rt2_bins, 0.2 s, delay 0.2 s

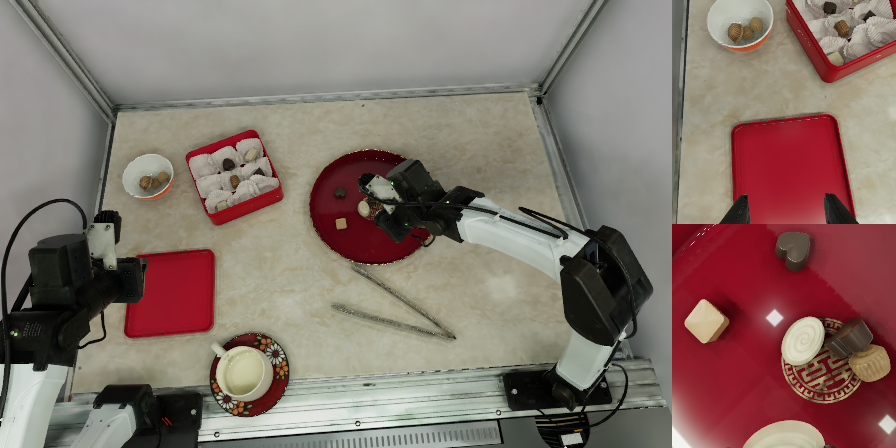R 367 -88 80, 36 37 -86, 73 -69 1, 35. L 246 386 207, 62 -3 -78, -6 -100 -1, 39. Camera -10 37 927, 40 -2 -92, -6 -100 0

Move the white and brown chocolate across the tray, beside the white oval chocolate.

0 128 128 114 129 127 129 163 128 128 128 128 128 128 148
